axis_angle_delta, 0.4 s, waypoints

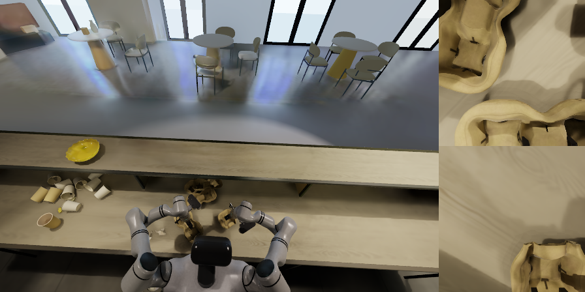R 330 -102 84, 22 18 -96, -55 83 2, 30. L 274 156 71, 2 -1 -100, -71 -70 0, 49. Camera -44 -33 1188, 66 1 -75, 5 -100 2

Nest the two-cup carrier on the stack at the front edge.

right position: -0.5 0.8 -3.4; rotation: -0.90 -0.31 0.31 1.7; gripper: 3.3
left position: -0.1 0.0 -0.7; rotation: -0.24 0.72 0.65 0.1; gripper: 6.4
